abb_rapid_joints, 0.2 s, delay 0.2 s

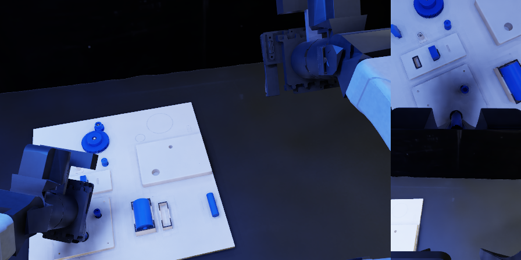R joints 0 72 71 -41 -1 -1, 337 -247 228, 74 2 -68, 2 -100 0, 74. L joints -21 64 33 -30 0 0, 210 166 49, 46 -18 -87, -37 -93 0, 13. Camera -122 5 725, 61 -11 -78, -18 -98 0
T_ROB_R: MoveAbsJ [0.4,72.3,70.7,-40.9,-1.0,-0.7], vmax, fine, tool0;
T_ROB_R: g_MoveTo 74.0;
T_ROB_L: MoveAbsJ [-21.4,63.9,32.8,-29.6,0.3,-0.1], vmax, fine, tool0;
T_ROB_L: g_MoveTo 13.4;

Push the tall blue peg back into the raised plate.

T_ROB_L: MoveAbsJ [-26.0,71.8,49.2,-40.4,-0.8,-1.7], vmax, fine, tool0;
T_ROB_L: g_MoveTo 0.0;
